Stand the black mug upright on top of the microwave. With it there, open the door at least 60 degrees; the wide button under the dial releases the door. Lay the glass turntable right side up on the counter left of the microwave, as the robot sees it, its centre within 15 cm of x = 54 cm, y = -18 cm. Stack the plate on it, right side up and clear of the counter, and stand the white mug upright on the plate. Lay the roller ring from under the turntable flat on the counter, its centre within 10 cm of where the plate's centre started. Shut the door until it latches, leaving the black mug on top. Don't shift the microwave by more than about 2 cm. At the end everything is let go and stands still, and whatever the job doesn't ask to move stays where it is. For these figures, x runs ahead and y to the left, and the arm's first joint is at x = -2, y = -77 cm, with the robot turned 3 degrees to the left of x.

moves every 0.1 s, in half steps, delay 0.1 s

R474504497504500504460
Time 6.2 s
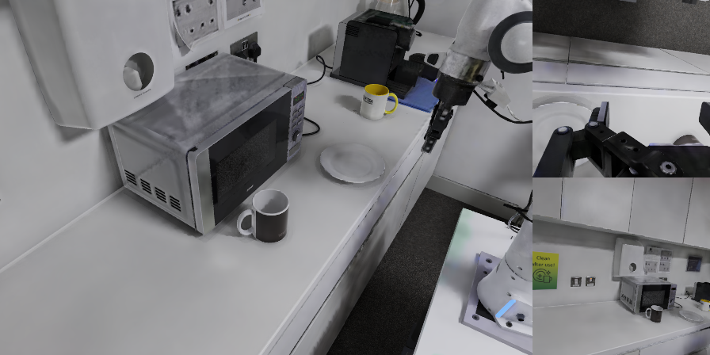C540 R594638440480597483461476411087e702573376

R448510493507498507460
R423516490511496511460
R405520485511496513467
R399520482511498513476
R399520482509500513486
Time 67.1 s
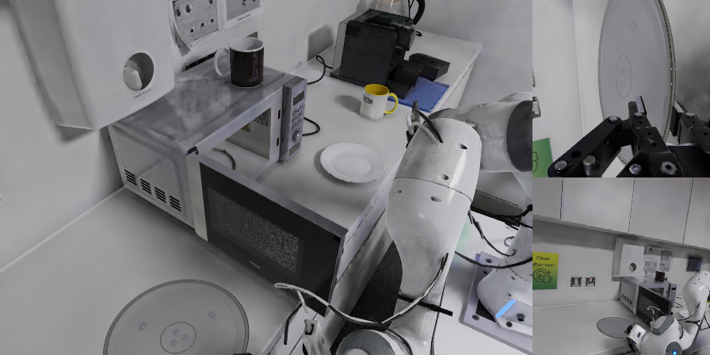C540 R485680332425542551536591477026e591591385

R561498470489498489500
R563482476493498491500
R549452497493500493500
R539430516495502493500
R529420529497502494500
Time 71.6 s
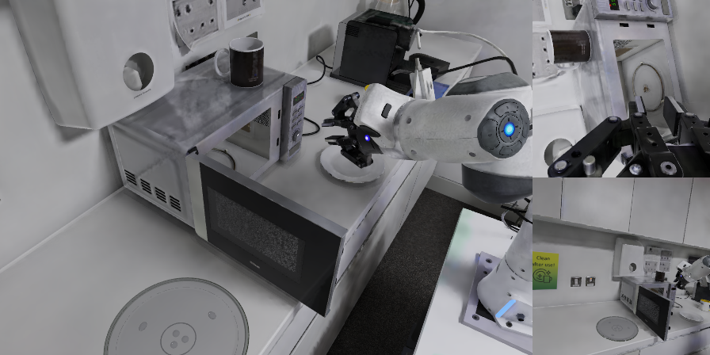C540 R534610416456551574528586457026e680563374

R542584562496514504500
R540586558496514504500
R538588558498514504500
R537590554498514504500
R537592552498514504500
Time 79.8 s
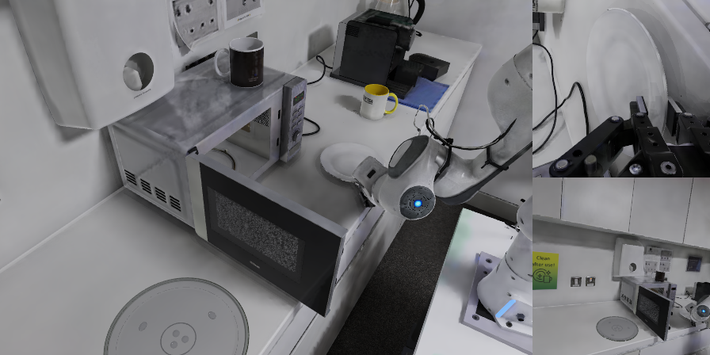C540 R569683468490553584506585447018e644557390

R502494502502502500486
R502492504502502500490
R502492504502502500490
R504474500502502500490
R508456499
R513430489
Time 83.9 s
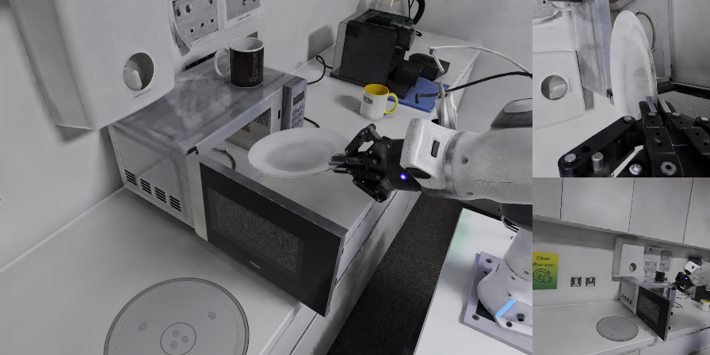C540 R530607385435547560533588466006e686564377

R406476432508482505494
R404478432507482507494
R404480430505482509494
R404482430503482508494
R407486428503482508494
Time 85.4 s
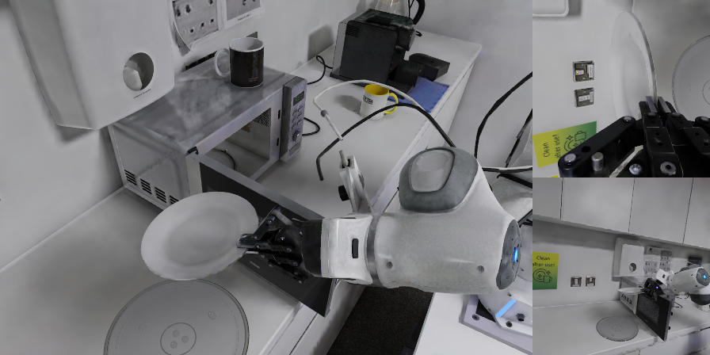C540 R493620349420545540541589483006e641558386

R445562464496496504494
R453568469496496504494
R459570468495498506494
R463570472495498506494
R464568474495498506494
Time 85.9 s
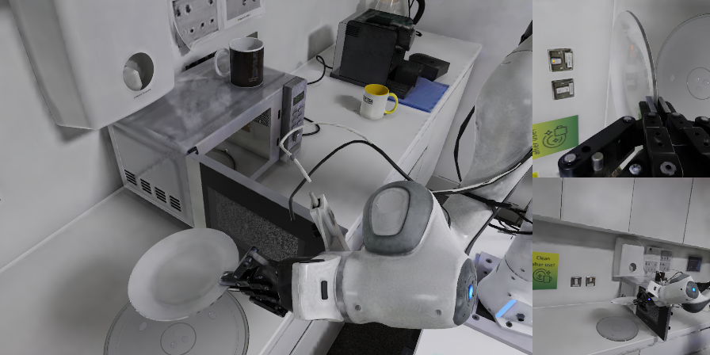C540 R487637345420548536545588483006e624563392

R464568478495500506494
R466568482497500506494
R467570485497500506494
R471570485497498506494
R473570487497498508494
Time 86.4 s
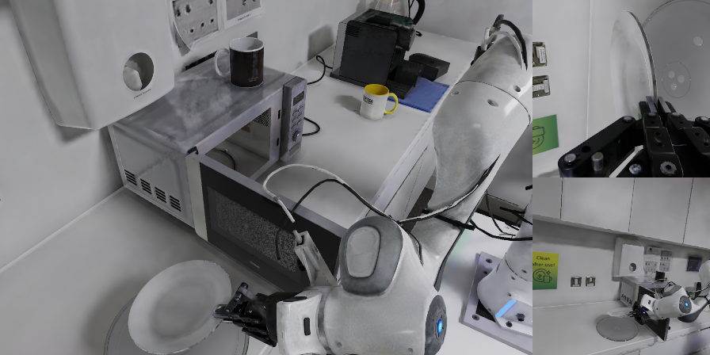C540 R484655342421551534548586482006e611569395

R475564489497500508494
R479540492497500508494
R479530492497500510494
R481518492497500510494
R480514494499500512494
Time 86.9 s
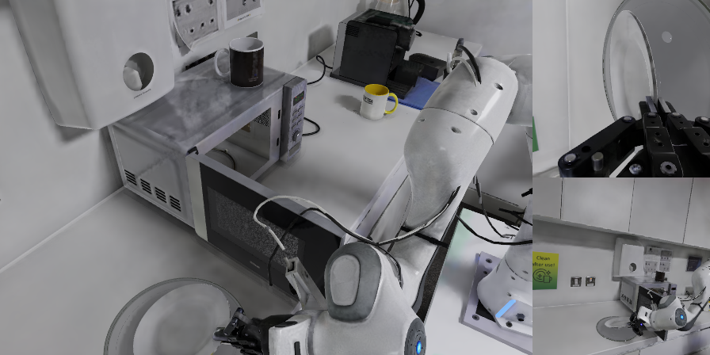C540 R483671341422554532551584482006e603576396

R482502494499500512494
R486506495499502510494
R488510495497502508494
R490516495497502508494
R490514495497500506494
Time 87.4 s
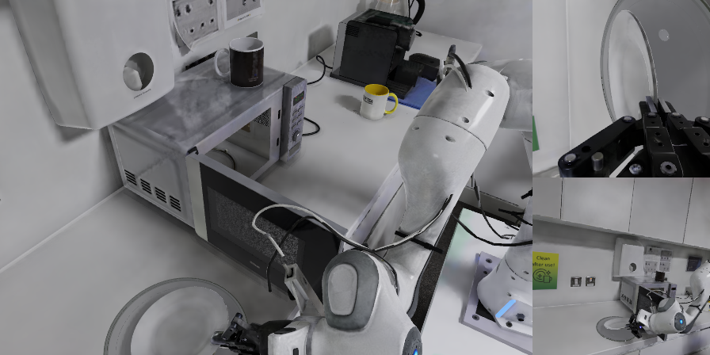C540 R482673341421552533549586483006e601577396

R490518495497500506494
R490520497495500506494
R490526497495502506494
R492528497
R494526495
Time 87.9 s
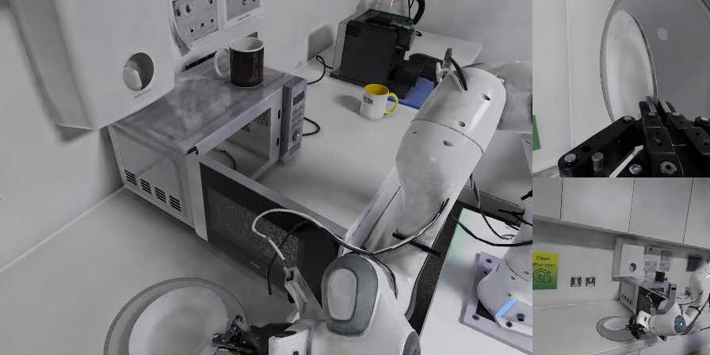C540 R482674341420550532547586483006e600578395

R494524495
R494522497
R494522497
R496522498
R496522498
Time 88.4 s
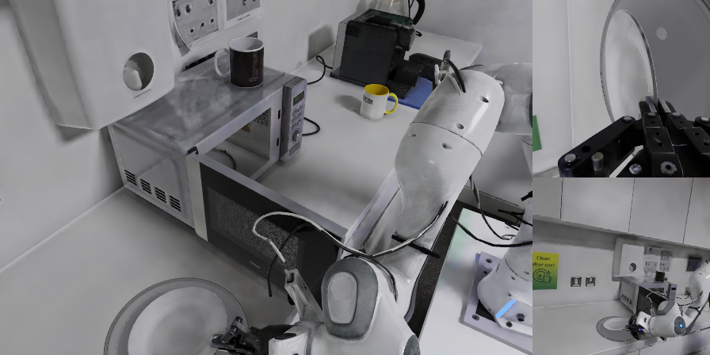C540 R481675341420550533547587483006e600579395

R496520498
R496514498
R498508498
R500504498
R500504498
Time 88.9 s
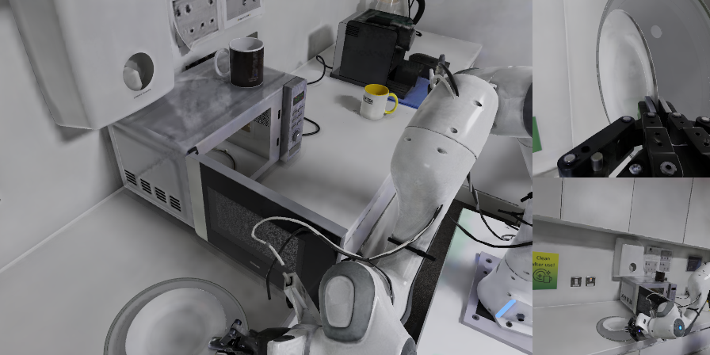C540 R481677341419550532546587481007e598580395

hold
R500502498500498498535
R500502498500498498535
R500502498500498498535
R498490498500498500526
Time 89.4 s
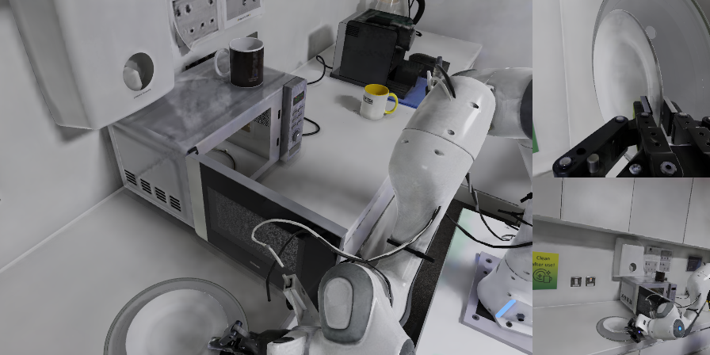C540 R481679341420551532547586481020e598581395

R515478489502498502517
R542490480502498502508
R558464482494502497500
R565434492486508495500
R555394514479514492500
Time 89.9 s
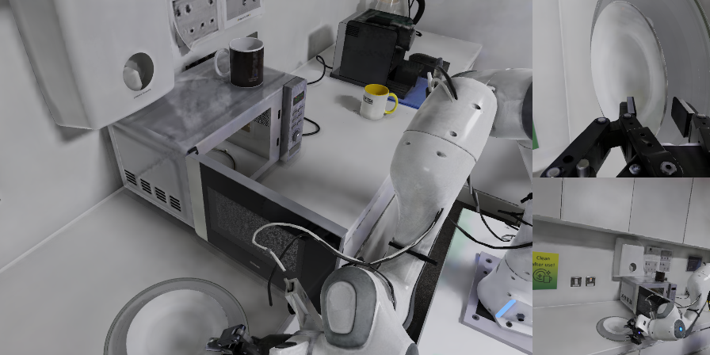C540 R483678337420552531547586479042e599580395

R541360532473516489500
R530342545471516489500
R525340551471516489500
R523344549473516489500
R522350542473516487500
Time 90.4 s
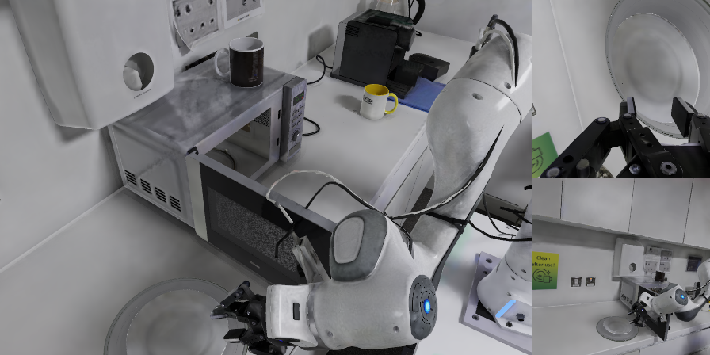C540 R486652341429565527550573454042e614568396

R520352540473516487500
R518354538471516487500
R521360548471518487500
R524364557471520489500
R535378574473522489500
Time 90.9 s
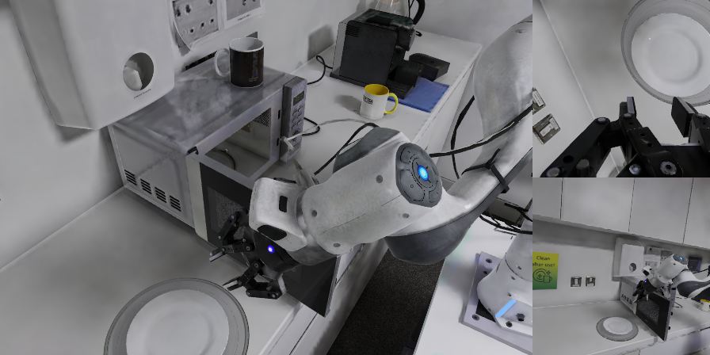C540 R486628347438576520549557434042e627561394

R544390587475524489500
R551418594481524490500
R557440598487522491500
R559460592491520489500
R565480595495520489500
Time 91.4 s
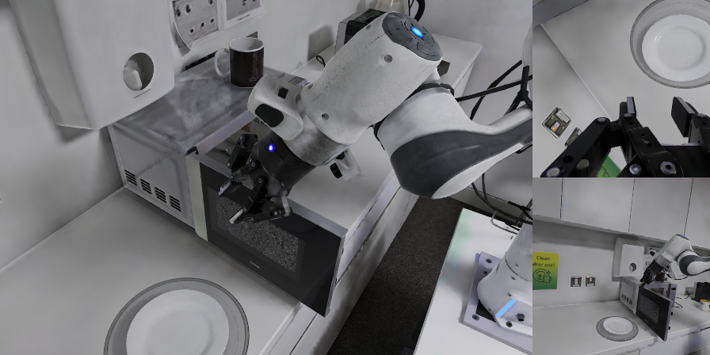C540 R490608361444582512540540418042e640558388

R569496595495520489500
R571506594495518489500
R575512592497518490500
R575514590497518490500
R576516586497518490500
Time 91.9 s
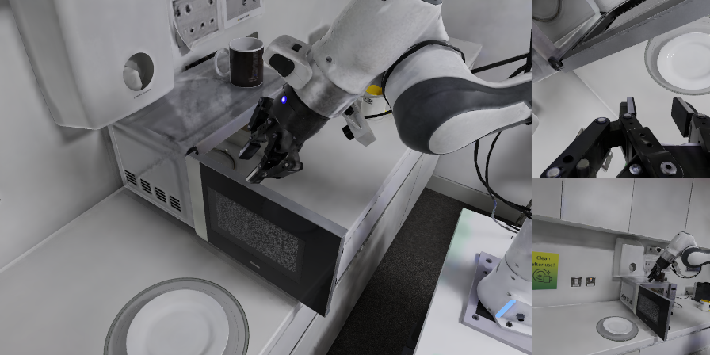C540 R496604379448584513531532411042e649557384

R578518586495516489500
R578518586495516489500
R576520582495516489500
R576522582495516489500
R576524580493516489500
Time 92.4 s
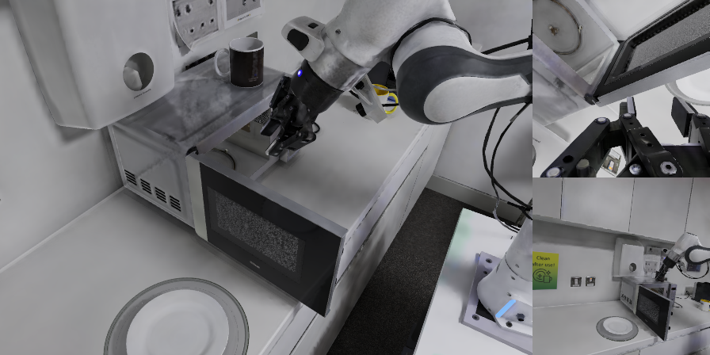C540 R504604396452586514521527406042e655557382

R575524576493514491500
R575524576493514491500
R575526576493516491500
R573528574495516491500
R573530574495516493500
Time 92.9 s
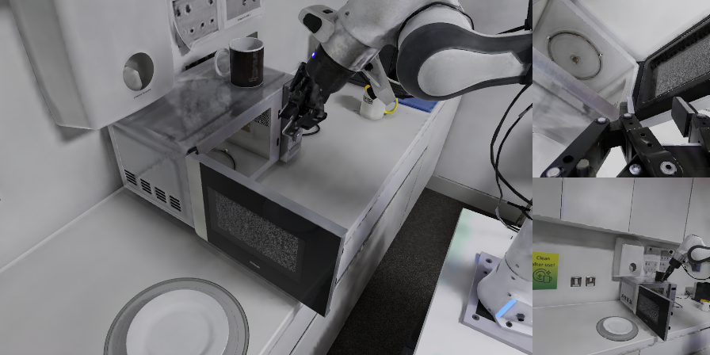C540 R512605413455588515510522403042e659557381

R573532574495516493500
R571534575495516493500
R571534577495518493500
R571536577494520495500
R569536575496520496500
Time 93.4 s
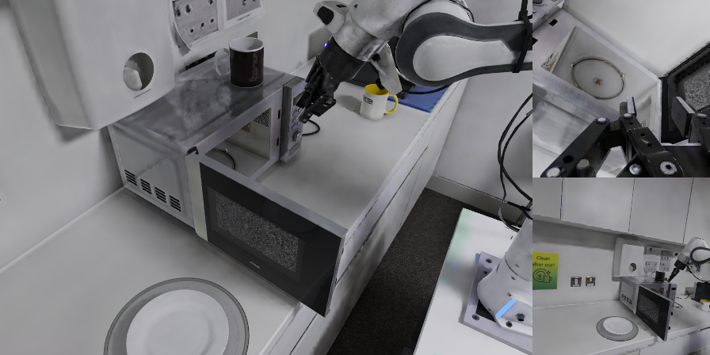C540 R520608428458589517498518402042e662557381

R567538575496520498500
R565538575498520500500
R561538572498522502500
R559540574498522502500
R559540574498524502500
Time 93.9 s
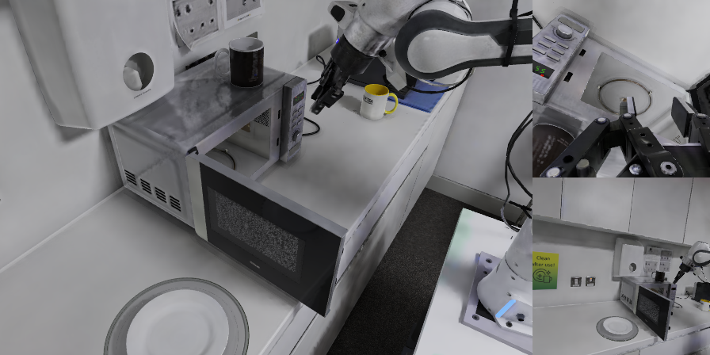C540 R529613444461590520486516402042e663558381

R557540572498526504500
R557540574500526504500
R559542574500528504500
R559540572500528502500
R559540574500528502500
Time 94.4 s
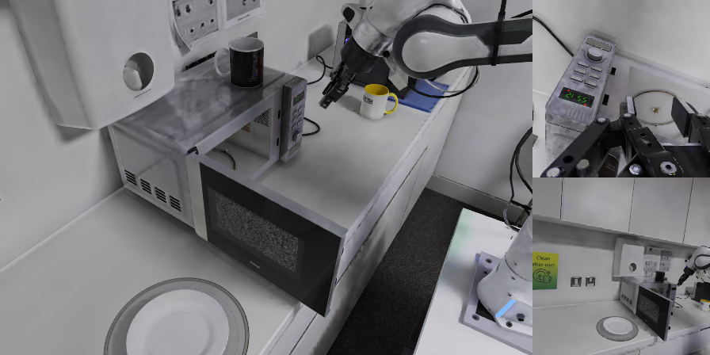C540 R537618460462589524471514405042e663557381

R559540576500528502500
R557540578500526502500
R554542580500526500500
R552544582500528500500
R550544581500528500500
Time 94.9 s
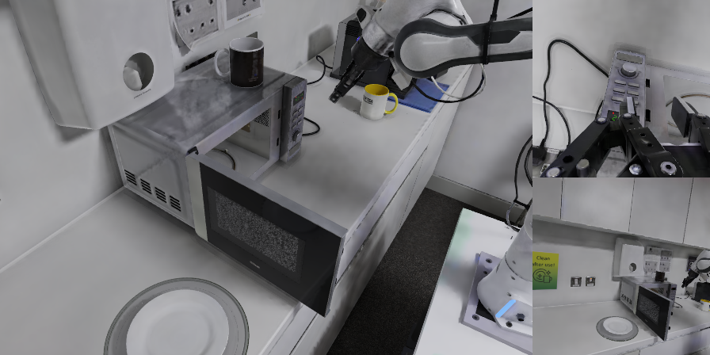C540 R546623476463588529455510411042e662557383

R550546581500528500500
R550546581500528500500
R548544579500526500500
R548544581500526498500
R550544581500526498500
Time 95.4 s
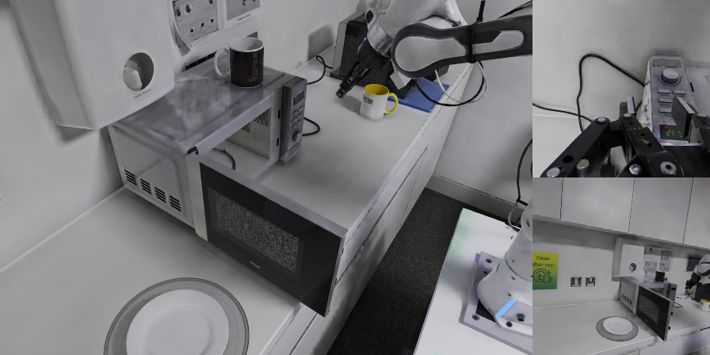C540 R553628490466588533442508419042e658556386

R548542581500526500500
R546540583500526500500
R546540583500526500500
R544538583498526500500
R542536585498526500500
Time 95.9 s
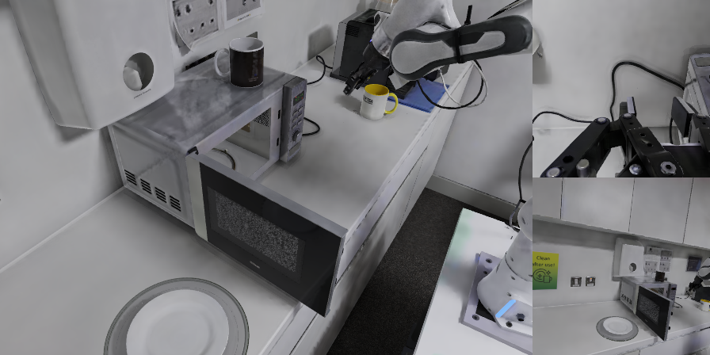C540 R561635505470588538430507429042e654556392

R542534587498526500500
R540534586498526500500
R539534588498526502500
R539536588498526502500
R540534586498526502500
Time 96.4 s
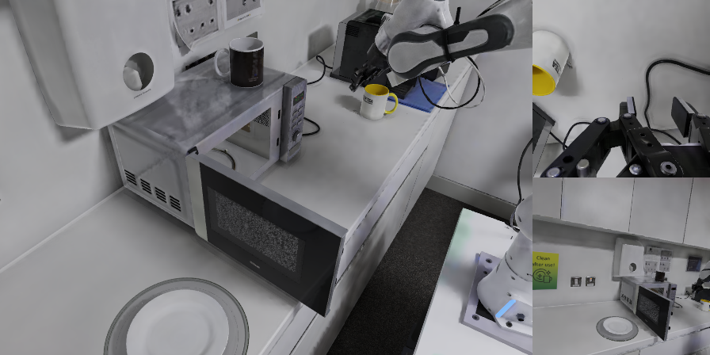C540 R569640521475588541420504441042e650556401

R539536588498526500500
R539534588498524500500
R537534588498524502500
R537534588498524502500
R537536588498524502500
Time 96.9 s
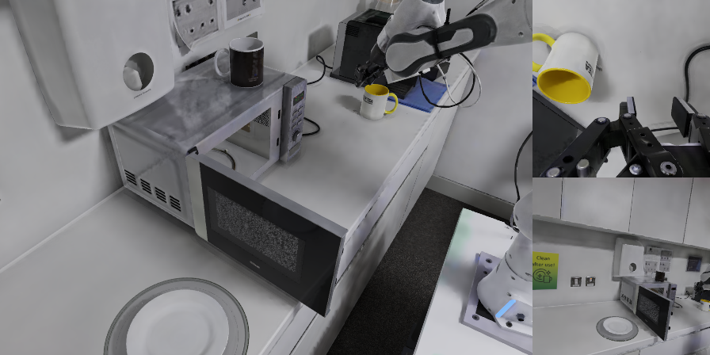C540 R577645536480588543411502454042e647558411

R536534584498522502500
R526526563500518500500
R523522555500514500500
R518518546500512500500
R518516542498512500500
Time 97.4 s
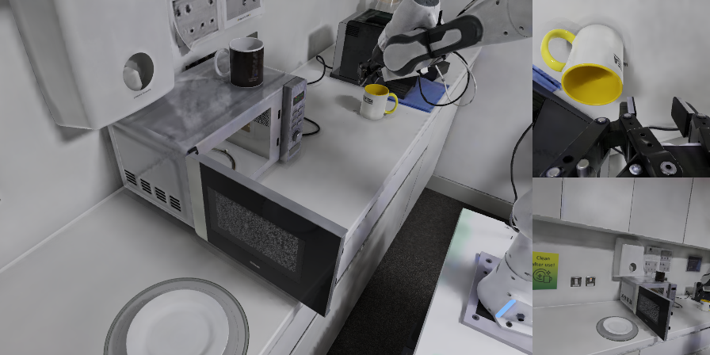C540 R582650549484588545407501464042e644560421

R518514538498512500500
R517514532498510500500
R516514526498508498500
R516512522498506498500
R514512519498506498500
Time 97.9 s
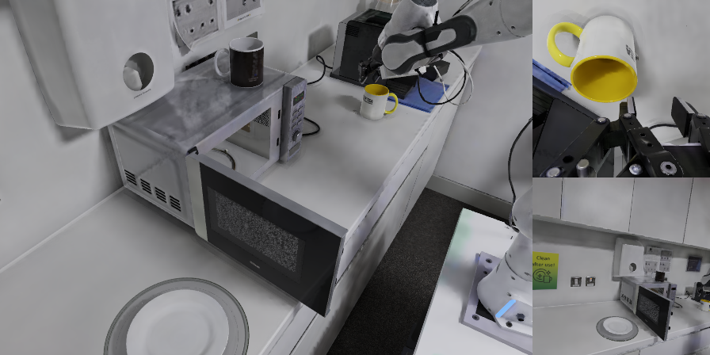C540 R585652555485588545405500469042e643562425

R516512520498506498500
R514510518498506498500
R513510511498506498500
R509508507
R508506503
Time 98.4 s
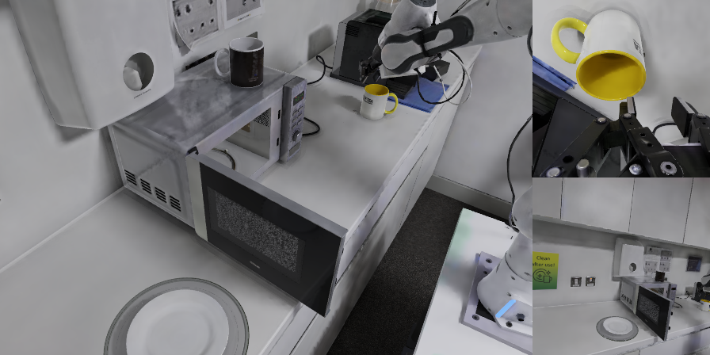C540 R586653558486588546404500472042e642563427

R508506501
R508506501
R508506499
R504504498
R500502496
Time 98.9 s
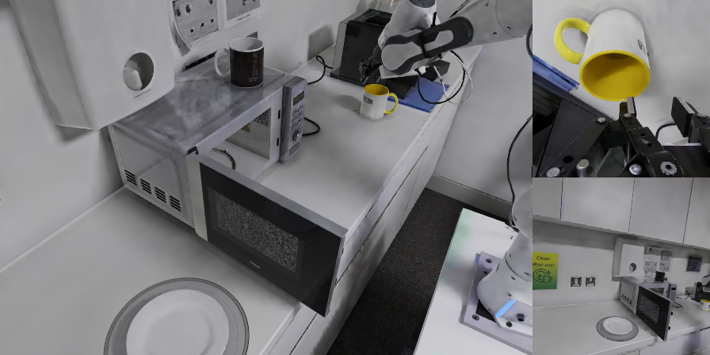C540 R587653558487588546404500473042e642563428

R498500496
R498500496
hold
hold
hold
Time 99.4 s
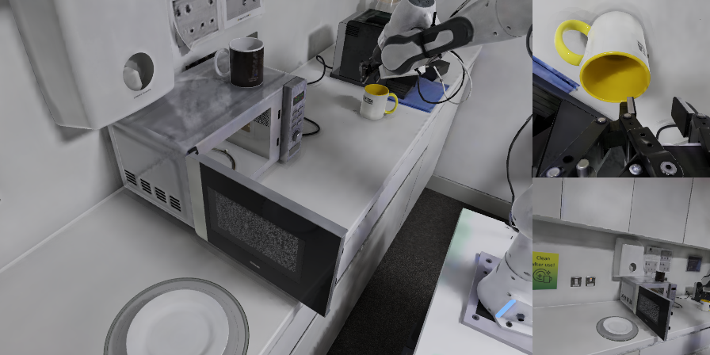C540 R587654558488588545404500473042e642563428

hold
R500512504
R497524510
R494544516
R492554521
R492546523
